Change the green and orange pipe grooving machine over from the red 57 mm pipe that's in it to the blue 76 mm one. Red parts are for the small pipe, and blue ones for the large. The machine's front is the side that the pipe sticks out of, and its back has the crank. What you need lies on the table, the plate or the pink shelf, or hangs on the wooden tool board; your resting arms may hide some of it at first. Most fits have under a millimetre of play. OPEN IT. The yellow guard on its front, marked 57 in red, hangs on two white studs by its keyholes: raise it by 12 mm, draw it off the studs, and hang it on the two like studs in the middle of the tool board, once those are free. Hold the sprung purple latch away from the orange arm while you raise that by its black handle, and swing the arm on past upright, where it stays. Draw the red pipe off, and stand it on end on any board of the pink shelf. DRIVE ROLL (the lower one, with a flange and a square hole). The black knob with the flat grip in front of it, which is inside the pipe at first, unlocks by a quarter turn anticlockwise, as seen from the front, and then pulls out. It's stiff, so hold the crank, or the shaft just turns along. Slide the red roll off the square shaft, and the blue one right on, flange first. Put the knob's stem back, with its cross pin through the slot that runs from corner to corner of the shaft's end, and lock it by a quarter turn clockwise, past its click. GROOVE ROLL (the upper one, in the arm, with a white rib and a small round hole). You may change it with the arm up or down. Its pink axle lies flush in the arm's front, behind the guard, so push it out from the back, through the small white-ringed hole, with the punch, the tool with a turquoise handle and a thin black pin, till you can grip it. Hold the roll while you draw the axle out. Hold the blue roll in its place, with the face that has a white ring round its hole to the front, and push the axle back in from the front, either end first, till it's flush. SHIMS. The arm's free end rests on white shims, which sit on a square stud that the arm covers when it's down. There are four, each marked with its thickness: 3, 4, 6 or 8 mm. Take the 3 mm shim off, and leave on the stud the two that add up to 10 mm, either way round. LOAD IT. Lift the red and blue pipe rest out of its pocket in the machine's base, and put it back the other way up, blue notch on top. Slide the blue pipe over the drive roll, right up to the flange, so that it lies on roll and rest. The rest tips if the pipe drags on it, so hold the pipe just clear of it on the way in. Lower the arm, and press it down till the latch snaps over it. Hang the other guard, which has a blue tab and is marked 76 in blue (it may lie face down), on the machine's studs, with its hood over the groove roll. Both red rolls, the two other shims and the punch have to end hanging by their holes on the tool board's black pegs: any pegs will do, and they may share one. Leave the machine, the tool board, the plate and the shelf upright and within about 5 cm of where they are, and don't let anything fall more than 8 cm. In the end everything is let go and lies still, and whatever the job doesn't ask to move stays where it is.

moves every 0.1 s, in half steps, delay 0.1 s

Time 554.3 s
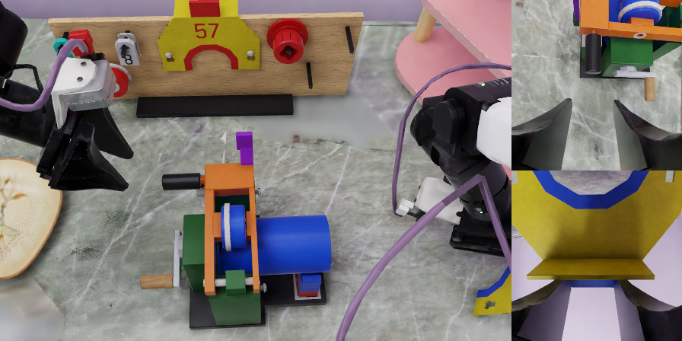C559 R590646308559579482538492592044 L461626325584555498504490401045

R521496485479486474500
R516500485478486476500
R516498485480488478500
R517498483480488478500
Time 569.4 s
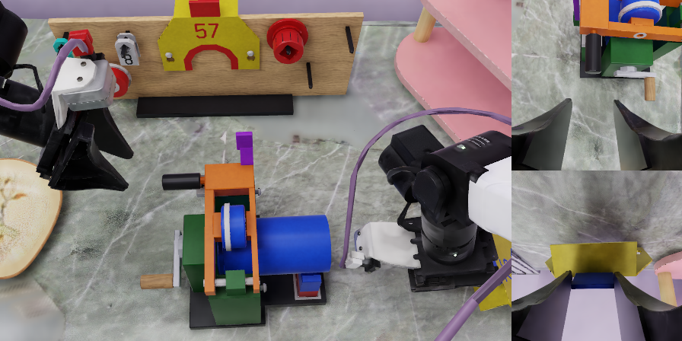C559 R570656305529596500500500600044 L461626325584555498504490401045

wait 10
R488508502501496514500
R476518502502494532500
R474518503501494533500
R465522508501494540500
R459524510500492544500
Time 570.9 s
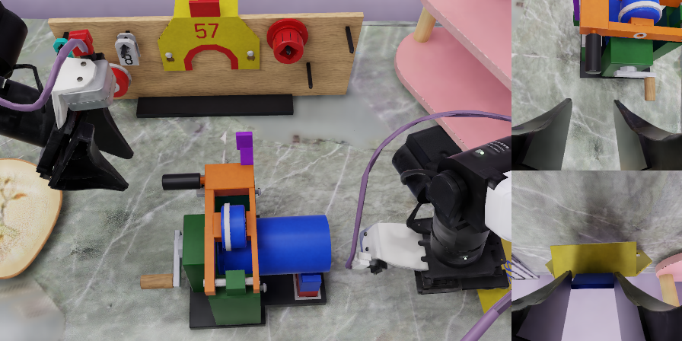C559 R571656305524597501500498600044 L461626325584555498504490401045

R456528510501492548500
R456526510500492551500
R456528510500492551500
R456530510499492550500
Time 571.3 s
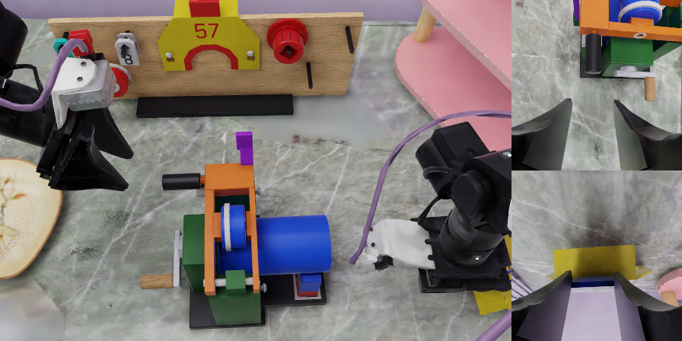C559 R570658305509600501501499600044 L461626325584555498504490401045

R459524510500492538500
R460520511500492538500
R460518511503492539500
R468520511501496540500
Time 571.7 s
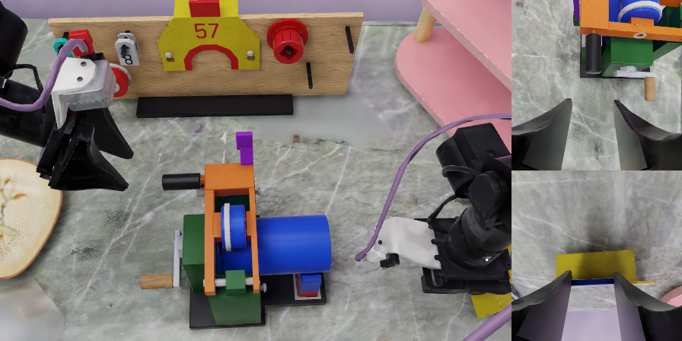C559 R568661304496600500500500600044 L461626325584555498504490401045

R475518507500498536500
R475512507501498527500
R473510509502498522500
R472508507501496517500
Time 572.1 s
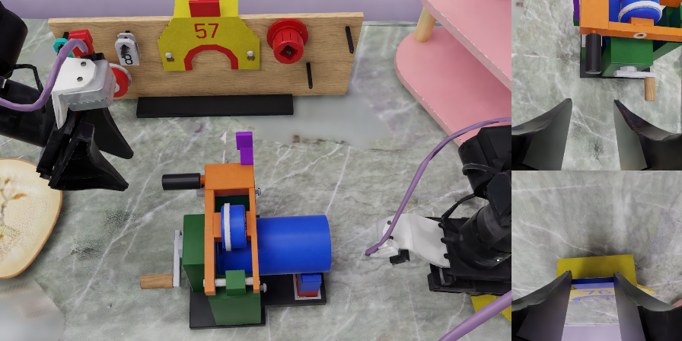C559 R569663305487599500502500600044 L461626325584555498504490401045

R472506507501496517500
R472504507501496517500
R472504507501496517500
R475504507501496514500
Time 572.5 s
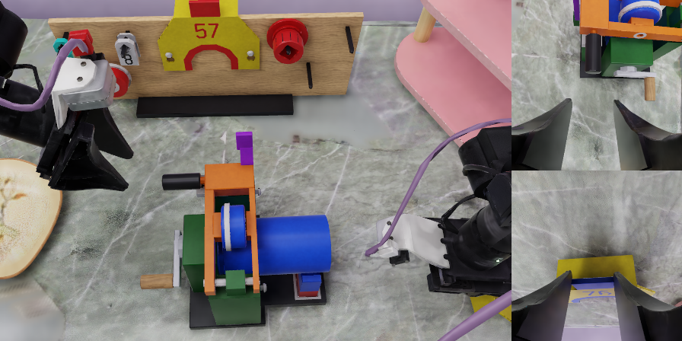C559 R568663305485599500501500600044 L461626325584555498504490401045

R478504508500496513500
R484504505500498510500
R490504503499498506500
R494502502
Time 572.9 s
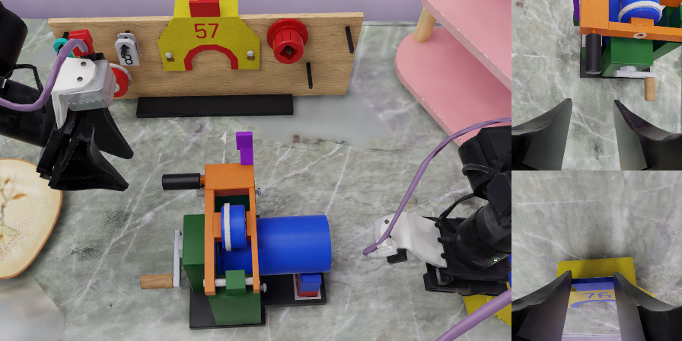C559 R566663305480598500500500600044 L461626325584555498504490401045

hold
hold
hold
hold
R503500500500500497516
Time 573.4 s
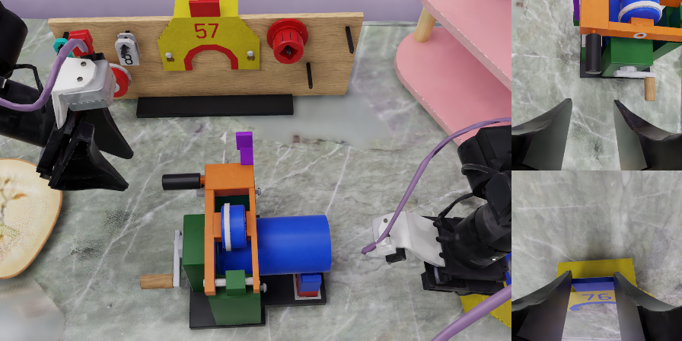C559 R565663305478598500500500600044 L461626325584555498504490401045

R503500500500500497516
R503500500500500497513
hold
R503500500
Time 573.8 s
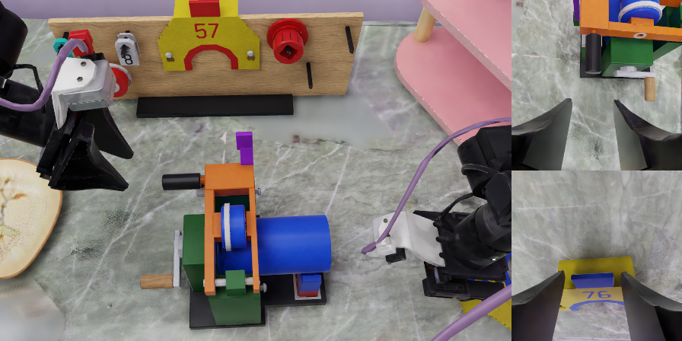C559 R565663305478598500500500600059 L461626325584555498504490401045

R506500501
R506500501
R506500501
hold
R503506500500498500500
R506512501500494500500
R506516501500490500500
R507520499500488500500
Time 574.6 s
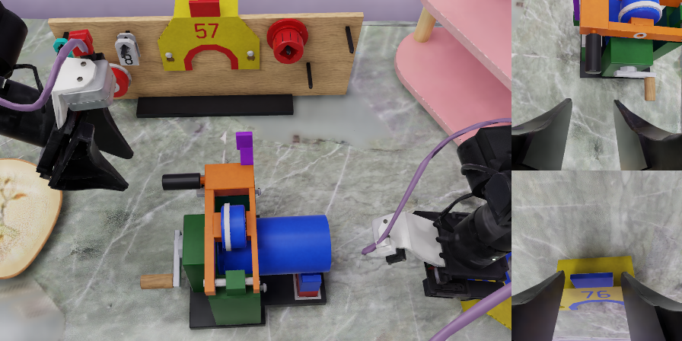C559 R565664305479598499499500600059 L461626325584555498504490401045

R512516498500488500500
R514512499500490500500
R510508500500492500500
R507506499
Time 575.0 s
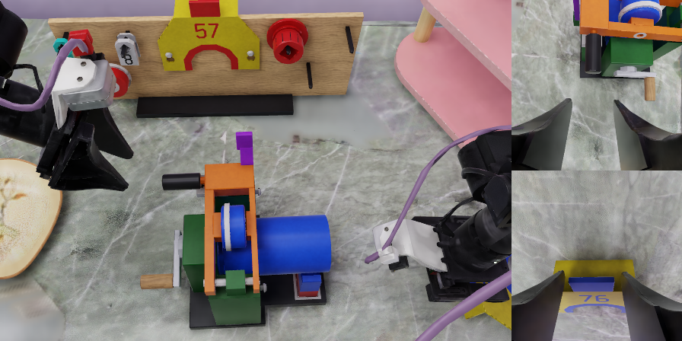C559 R566666305479598498494501600059 L461626325584555498504490401045

R504504499
R505504496
R505504496
R505504496
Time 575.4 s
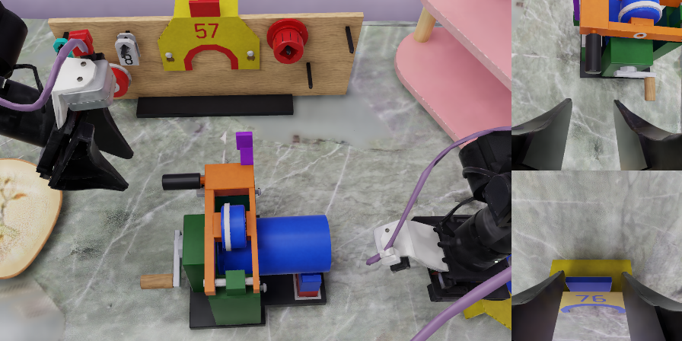C559 R566666305479598498492500600059 L461626325584555498504490401045

R503502497
hold
hold
hold
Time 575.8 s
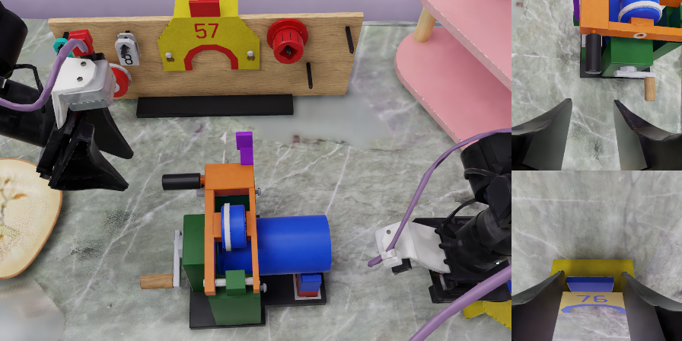C559 R567667305479598498491500600059 L461626325584555498504490401045

R500500500501502502470
R500500500500502500470
R500500500500500500478
R500500500500500500487
